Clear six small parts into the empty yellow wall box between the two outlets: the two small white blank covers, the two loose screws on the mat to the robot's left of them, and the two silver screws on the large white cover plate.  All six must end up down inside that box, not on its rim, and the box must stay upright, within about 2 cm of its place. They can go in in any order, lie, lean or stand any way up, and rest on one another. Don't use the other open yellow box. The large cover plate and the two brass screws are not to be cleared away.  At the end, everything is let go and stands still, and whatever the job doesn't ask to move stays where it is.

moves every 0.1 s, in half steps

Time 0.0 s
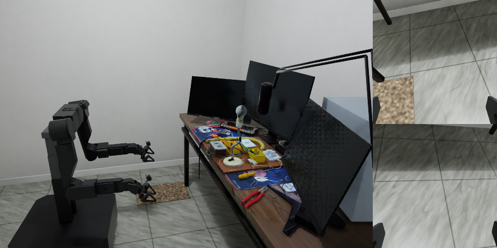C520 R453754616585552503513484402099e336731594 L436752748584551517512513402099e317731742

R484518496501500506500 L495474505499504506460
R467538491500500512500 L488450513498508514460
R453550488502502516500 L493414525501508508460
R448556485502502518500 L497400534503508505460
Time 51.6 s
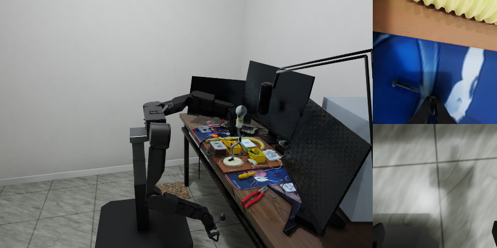C520 R543806594537592508519501402099e456730574 L584703735501600500408501461005e518628751

L499498496
hold
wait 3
L498488491500498500500
L495478485498496500500
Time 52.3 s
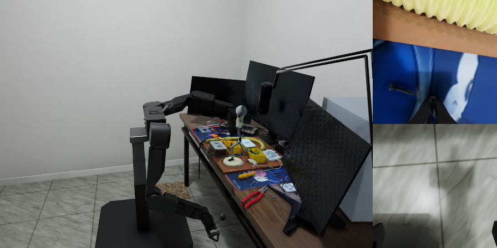C520 R543806594537592508519501402099e456730574 L584703733500600500408500461005e517627751

L491462472496492499500
L493448474499484496500
L492442470499482494500
L484448464497478495500
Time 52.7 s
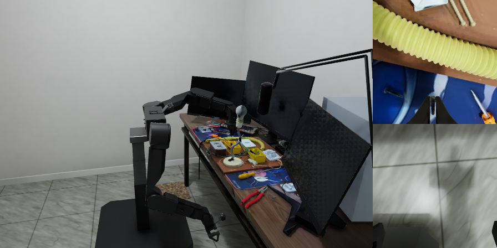C520 R543806594537592508519501402099e456730574 L582695724502600499413501451005e515621752

L484456454497478495500
L486460446497478495500
L489462443495478495500
L491464439495480495500
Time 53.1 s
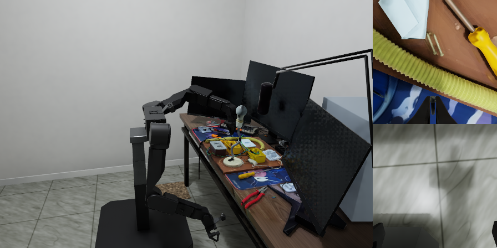C520 R543806594537592508519501402099e456730574 L580689714505600497424502435005e514616752

L492464435495480495500
L494466426495480493500
L495468422495482493500
L494468424495482495500
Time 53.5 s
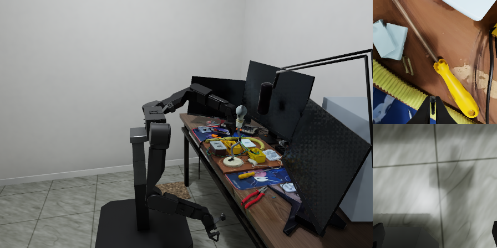C520 R543806594537592508519501402099e456730574 L578685700508600495436502423005e515613748

L498470428495478495500
L498472426495478493500
L498476426495478493500
L496480424497478495500
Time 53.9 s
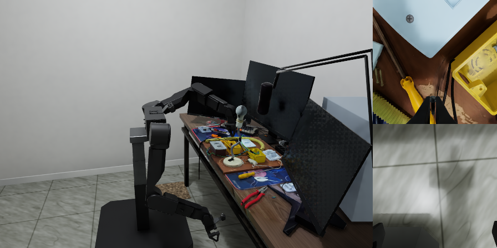C520 R543806594537592508519501402099e456730574 L577682686513599494451501413005e518611741

L496486424497478495500e520490449
L499488422497480495500
L498498426496484497500
L500508435496486497500
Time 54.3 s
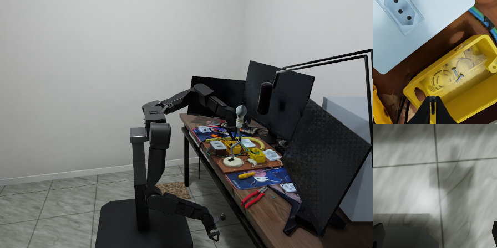C520 R543806594537592508519501402099e456730574 L576681671517598495464501407005e522610731

L501508462498492500500e518526479
L501526476e518540491
L505536483
L503528486
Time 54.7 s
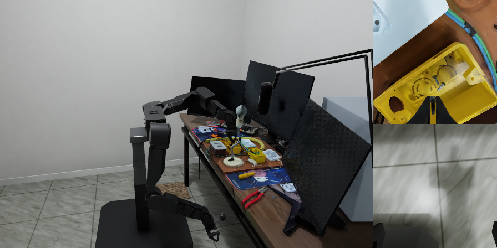C520 R543806594537592508519501402099e456730574 L575686665516599494465500406005e525615728

L505522493
L509522504
L509528508
L511526508
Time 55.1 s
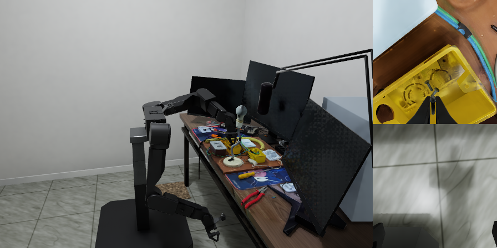C520 R543806594537592508519501402099e456730574 L575689664516598493464500407005e526617727

L511518508
L511518508
L511518508
L509524508
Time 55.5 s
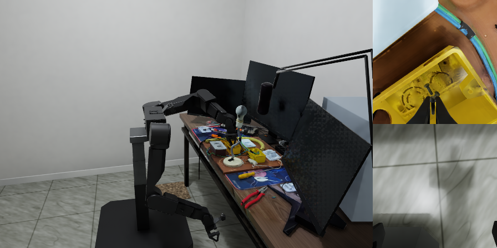C520 R543806594537592508519501402099e456730574 L575691664516598493464500407005e527618727

L509520508
L509514508
L511508508
L511508508
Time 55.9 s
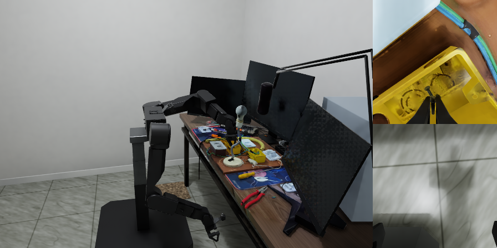C520 R543806594537592508519501402099e456730574 L575693664516599494465500406005e527620727

L509506506
L509502506
L507500503
L504500503
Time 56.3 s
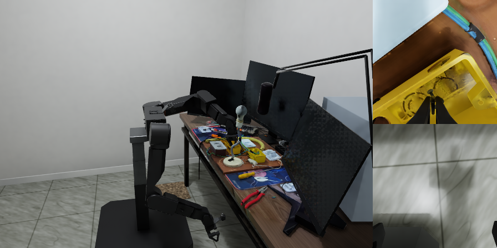C520 R543806594537592508519501402099e456730574 L576693665516599494466500406005e527620727

hold
hold
hold
L500498500500500500514
L500496500500500500510
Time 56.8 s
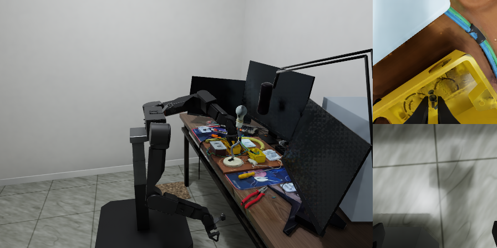C520 R543806594537592508519501402099e456730574 L576693665516599494466500406012e527620727

L499478504500500500506
L500460508
L501444527498496498500
L504428544499492496500
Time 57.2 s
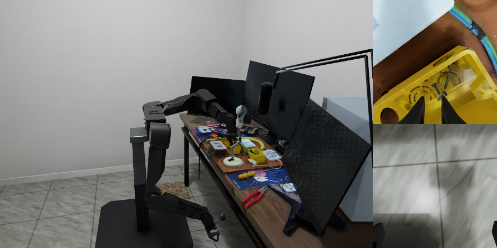C520 R543806594537592508519501402099e456730574 L576689667515599496467501405015e526618728

L499438567497490495500
L492458572496490497500
L482478574498492500500
L482482572498492500500
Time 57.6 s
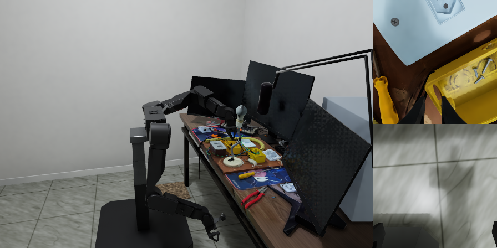C520 R543806594537592508519501402099e456730574 L576684681517598496475500403015e521614739

L482486574500494500500e467500567
L481492576500492500500e465506565
L482500572496492499500
L477512569498494502500
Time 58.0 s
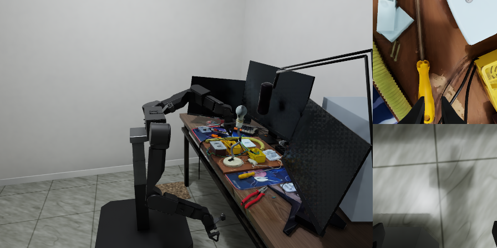C520 R543806594537592508519501402099e456730574 L575683696518598497482500402015e515615750

L478520569498492502500
L480524570500492502500
L486528571500490502500
L495528570500488502500
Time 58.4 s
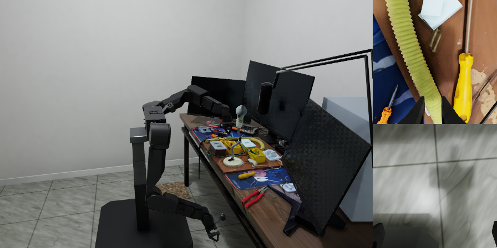C520 R543806594537592508519501402099e456730574 L574687709518598498489500401015e510618757

L512530565500486502500
L529528563500484500500e494532519
L547526560498480500500e505534507
L548524548494480501500
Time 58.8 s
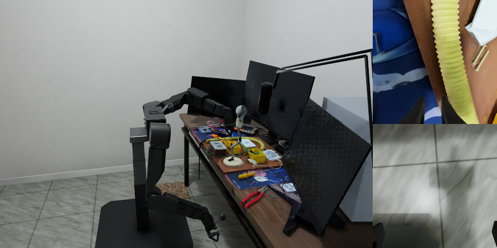C520 R543806594537592508519501402099e456730574 L579694720517599500498501400015e510623760

L538508536498486498500
L531506516498492498500
L530510504498496500500
L529514506
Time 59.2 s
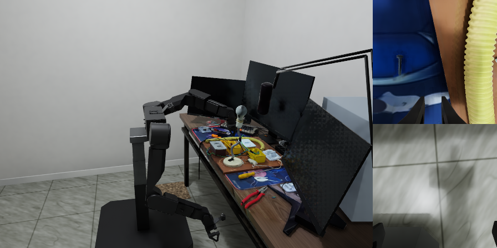C520 R543806594537592508519501402099e456730574 L585696724517598501503500400015e512625758

L519506506
L515504507
L516506503
L514510501
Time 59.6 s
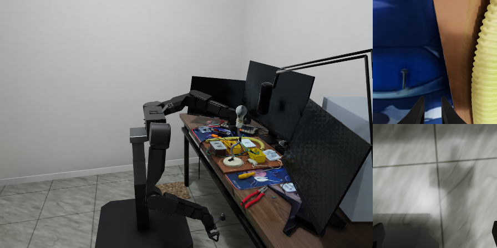C520 R543806594537592508519501402099e456730574 L588698726517598501504500400015e514627757

L514508501
L510504500
L510504500
L510506500
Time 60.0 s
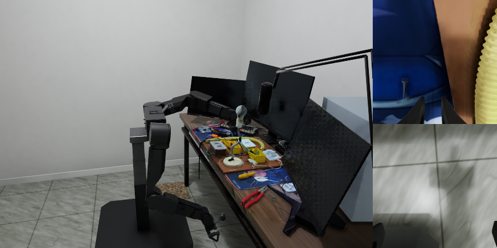C520 R543806594537592508519501402099e456730574 L590700726517598501504500400015e515628756

L510506500
L506502499
L503498496
L503498496
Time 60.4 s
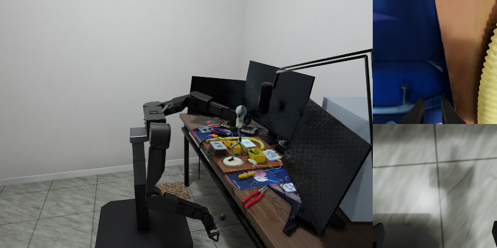C520 R543806594537592508519501402099e456730574 L591700726517598501505500400015e515629755

L501498496
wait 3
L502494500499502496506
L503488505499504494506
L503484515498512487500
L506482523498516481500
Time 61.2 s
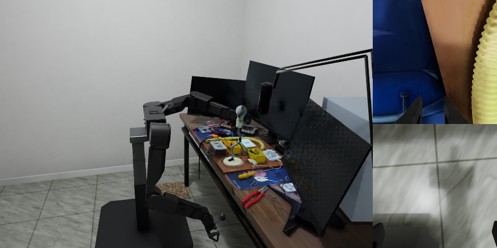C520 R543806594537592508519501402099e456730574 L594699726525597499497500400020e514629756

L500484533498516481500
L500490531498516481500
L497494516496512487500
L493502513498508491500
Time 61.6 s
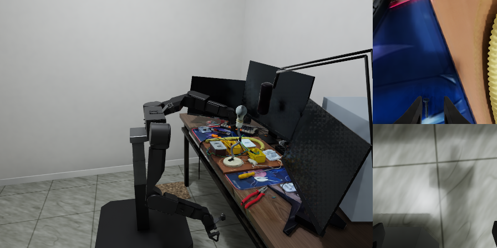C520 R543806594537592508519501402099e456730574 L595697731536593496488500401020e509629762

L494508511498510491500
L492510511497508493500
L491512513
L492512509498502498500
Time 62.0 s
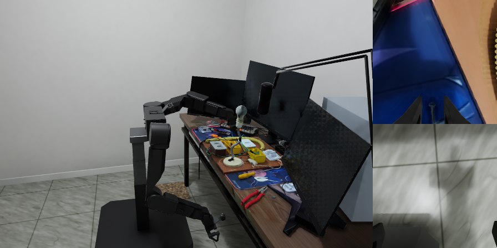C520 R543806594537592508519501402099e456730574 L596699732540591493484500401020e508631764

L493508503
L491504506
L491500506
L491498506
L491498504
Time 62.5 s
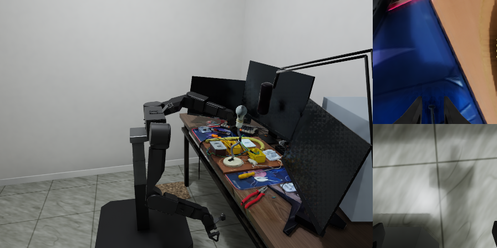C520 R543806594537592508519501402099e456730574 L596700732541591493483500401020e508631764

L493498505
L495498503
hold
hold
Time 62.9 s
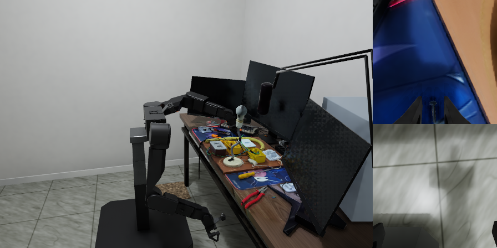C520 R543806594537592508519501402099e456730574 L595700733541591493483500401020e507631765

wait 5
L500504500
L498506502
L498512502
L496518501
